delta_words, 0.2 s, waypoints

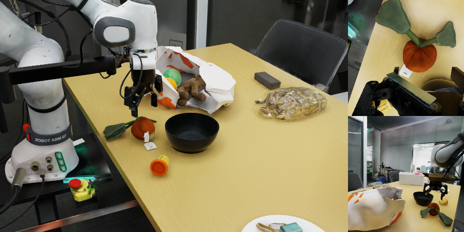R -92 596 1099, 0 100 -3, 62 2 79, 88. Camera 695, 0 49 87, 100 0 0

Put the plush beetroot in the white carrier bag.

R left 7 away 4 tipaway 1 close 1
